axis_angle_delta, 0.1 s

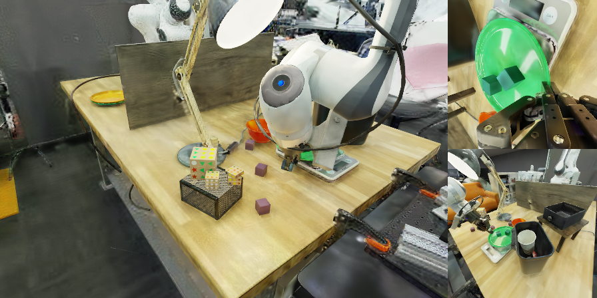R 397 49 49, 26 -61 -75, -27 70 -66, 4. Camera 35 587 423, 68 -54 -49, -61 -79 1

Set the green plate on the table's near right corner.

position: -0.4 -0.6 1.5; rotation: -0.61 0.79 0.07 1.0; gripper: 0.0
